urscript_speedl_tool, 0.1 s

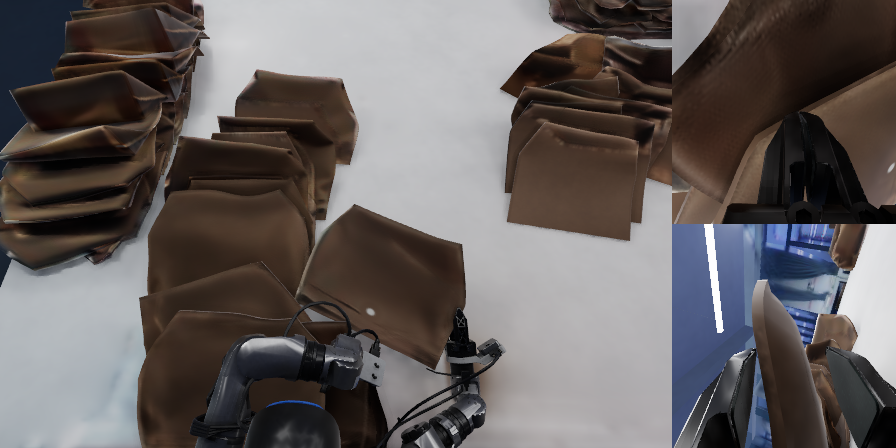R 283 889 279, -6 -36 93, 11 92 37, 43. L 14 897 160, -9 100 1, -27 -2 -96, 0. Camera 1028, 2 87 49, 100 -2 0

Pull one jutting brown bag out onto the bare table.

speedl(in_tool([0.000, 0.000, 0.000, 0.00, 0.00, 0.00]), a=5) # right
rq_move(213) # right
speedl(in_tool([-0.001, 0.008, 0.014, 0.00, 0.00, 0.00]), a=5) # left
rq_move(255) # left
